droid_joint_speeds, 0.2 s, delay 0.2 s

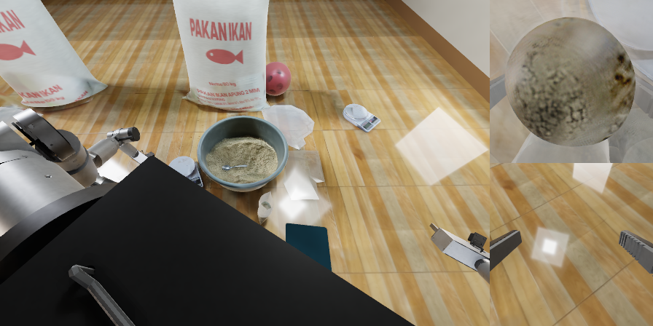R joints 113 -78 -85 -76 18 53 -9, 655 -390 267, 73 2 -68, -1 -100 -4, 92. L joints -87 -59 72 -52 -43 54 41, 356 739 61, 21 0 -98, -1 -100 0, 92. Torso joints 107. Base. Head 34 54. Camera 133 33 954, 47 33 -82, 56 -83 -1

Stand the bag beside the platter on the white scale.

[0.00, 0.00, 0.00, 0.00, 0.00, 0.00, 0.00, 0.00, 0.00, 0.00, 0.00, 0.00, 0.00, 0.00, 0.00, 0.07, 0.000, 0.000, 0.000, 0.00, 0.00, 0.00]
